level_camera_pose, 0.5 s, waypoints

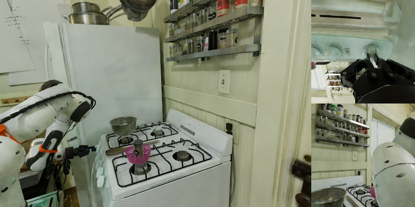R -431 494 953, 91 6 42, -42 2 91, 20. Camera 468, -1 22 98, 100 6 0
R392624488591506542458502591020

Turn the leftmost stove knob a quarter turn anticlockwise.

R394625489589507546454515587000
